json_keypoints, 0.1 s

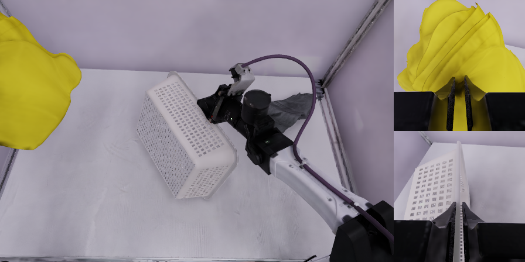R 447 -50 261, 80 57 -20, 44 -78 -44, 7. L 375 394 480, 92 22 -33, 23 -97 0, 9. Camera 12 9 860, 49 -6 -87, -3 -100 5
{"right": {"points": [351.3, -118.5, 284.1, 441.3, -39.9, 266.7, 453.3, -61.0, 254.6]}, "left": {"points": [264.8, 367.8, 519.3, 378.5, 380.2, 480.1, 371.7, 408.5, 480.1]}}

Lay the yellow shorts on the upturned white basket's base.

{"right": {"points": [365.4, -139.5, 252.9, 446.6, -52.4, 235.3, 455.6, -65.5, 223.1]}, "left": {"points": [264.9, 367.8, 519.2, 377.4, 384.6, 479.9, 372.8, 404.1, 479.9]}}
